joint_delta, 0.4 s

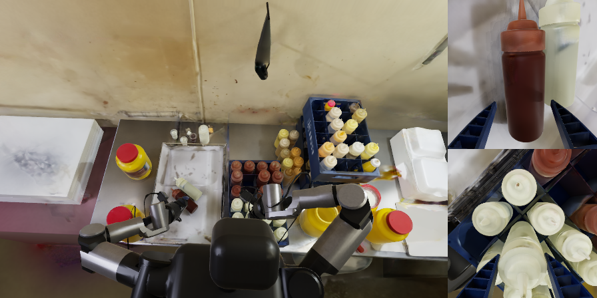R joints 74 -153 -72 -134 102 -52 134, 275 -125 215, 11 13 -98, 76 -65 0, 56. L joints -27 71 -64 -116 -157 -39 142, 342 223 67, 46 -22 -86, 68 -54 50, 69. Camera 4 28 1359, 47 0 -88, 4 -100 2

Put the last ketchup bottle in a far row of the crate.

R581441535550606531545460 L443458434572483528469460
